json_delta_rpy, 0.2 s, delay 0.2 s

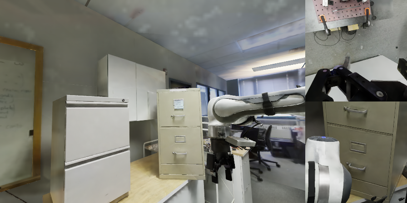R 269 -13 288, -8 21 -98, 18 96 19, 83. Camera 51 516 595, 77 -64 7, -64 -77 -3

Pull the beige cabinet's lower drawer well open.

{"arm": {"position": {"x": 21.4, "y": -10.1, "z": -4.2}, "rotation": {"roll": -5.0, "pitch": -1.5, "yaw": 2.1}}}
